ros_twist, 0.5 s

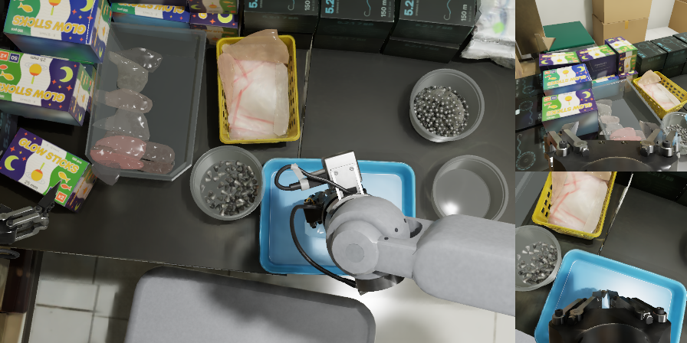R 355 -72 104, 30 15 -94, 45 -89 0, 8. L 292 328 269, 77 -21 -60, -27 -96 -1, 88. Camera 157 -4 1268, 18 3 -98, 17 -98 0

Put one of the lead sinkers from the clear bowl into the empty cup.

right_twist: {linear: {x: 0.043, y: -0.279, z: 0.001}, angular: {x: 0.01, y: -0.01, z: -0.55}}
right_gripper: {position: 0.000}
left_twist: {linear: {x: 0.000, y: 0.000, z: 0.000}, angular: {x: 0.00, y: 0.00, z: 0.00}}
left_gripper: {position: 0.088}
